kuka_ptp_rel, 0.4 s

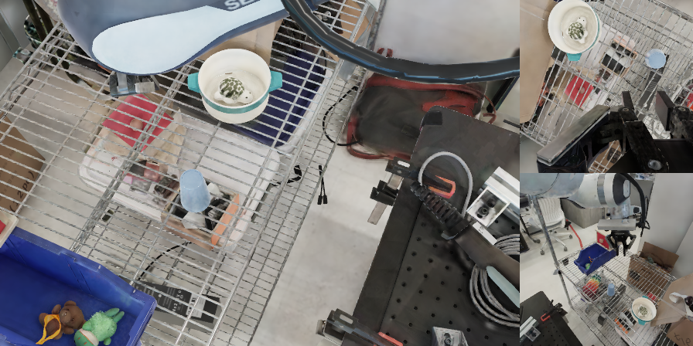R joints -23 34 40 -87 -35 106 -6, 674 40 308, -2 -22 -97, -51 84 -18, 29. Camera 371 351 848, 20 -41 -89, -90 -45 0

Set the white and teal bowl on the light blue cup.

PTP_REL {A1 -4.46, A2 4.32, A3 -5.76, A4 -2.13, A5 1.90, A6 9.76, A7 10.15}
GRIP(29.8)
